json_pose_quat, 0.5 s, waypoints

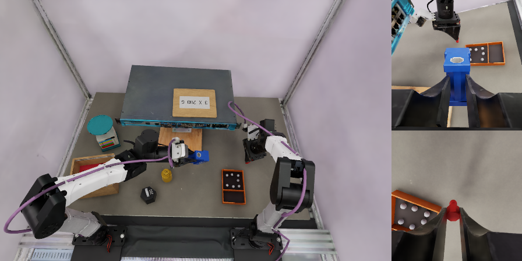R 334 -308 61, 31 23 -92, 33 -94 -12, 19. L 247 -50 232, 14 -97 -22, -96 -8 -26, 22. Camera -140 -46 964, 57 -1 -82, 2 -100 3
{"right": {"position": [0.334, -0.308, 0.061], "rotation": [0.089, -0.968, -0.154, -0.176], "gripper": 0.019}, "left": {"position": [0.247, -0.050, 0.232], "rotation": [0.344, 0.517, -0.584, 0.524], "gripper": 0.022}}

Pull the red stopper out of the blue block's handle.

{"right": {"position": [0.346, -0.314, 0.042], "rotation": [0.015, -0.983, -0.131, -0.129], "gripper": 0.000}, "left": {"rotation": [0.345, 0.518, -0.584, 0.522], "gripper": 0.000}}
